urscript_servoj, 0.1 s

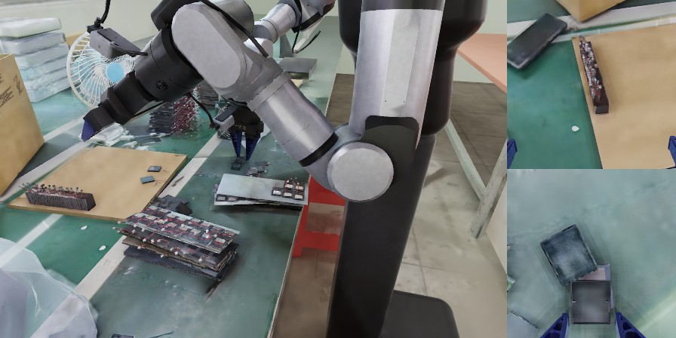R joints -58 -48 76 -103 -59 67 -83, 305 -126 15, 4 14 -99, 91 -42 -3, 33. L joints -8 9 8 -137 15 83 93, 443 227 231, 81 -11 -57, -14 -99 -1, 103. Camera 50 712 461, 23 -84 -49, -97 -26 0
servoj([-1.0172, -0.8349, 1.3198, -1.7983, -1.0382, 1.1772, -1.4491]) # right
rq_move(175) # right
servoj([-0.1426, 0.1607, 0.1391, -2.3927, 0.2559, 1.4444, 1.6146]) # left
rq_move(0) # left

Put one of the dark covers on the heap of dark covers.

servoj([-1.0166, -0.8342, 1.3199, -1.7972, -1.0382, 1.1757, -1.4503]) # right
rq_move(178) # right
